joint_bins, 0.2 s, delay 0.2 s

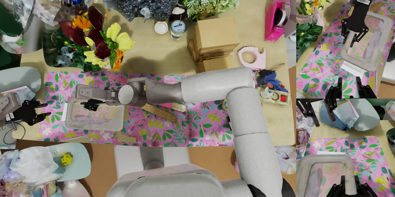R joints 79 7 -110 -86 80 14 -6, 372 245 105, 17 79 -58, 98 -21 0, 18. L joints -81 97 95 -94 -46 -2 -71, 342 372 171, 19 -68 -71, -96 -27 0, 29. Camera 162 17 973, 20 -3 -98, -15 -99 0

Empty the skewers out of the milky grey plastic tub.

125 129 129 127 124 127 127 0 128 128 128 128 128 128 128 107
